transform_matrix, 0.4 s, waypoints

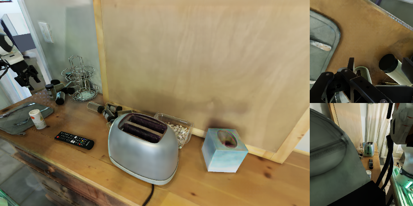R 485 422 82, 21 -11 -97, 83 54 12, 75. Camera 86 -562 548, 74 35 -57, 46 -89 5
matrix: -0.515 0.830 0.212 0.485 0.831 0.545 -0.114 0.422 -0.210 0.117 -0.971 0.082; gripper: 0.075

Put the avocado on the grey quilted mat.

matrix: 0.011 0.985 0.173 0.595 0.986 0.018 -0.168 0.461 -0.169 0.173 -0.970 0.085
